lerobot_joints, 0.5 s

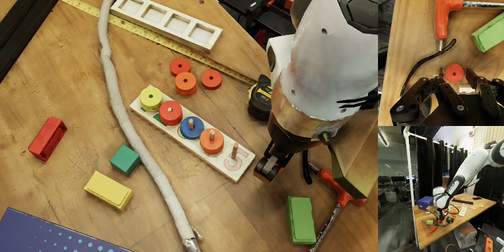R joints 18 16 -1 -129 -2 146 105, 516 161 13, -1 0 -100, 100 8 -1, 43. Camera 763 201 546, -34 -30 -89, -66 75 0
{"j1.pos": 18.0, "j2.pos": 15.8, "j3.pos": -0.5, "j4.pos": -129.4, "j5.pos": -1.7, "j6.pos": 145.6, "j7.pos": 104.5, "grip.pos": 53}

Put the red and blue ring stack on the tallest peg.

{"j1.pos": 17.9, "j2.pos": 13.8, "j3.pos": -0.4, "j4.pos": -129.6, "j5.pos": -1.7, "j6.pos": 143.9, "j7.pos": 104.6, "grip.pos": 31}
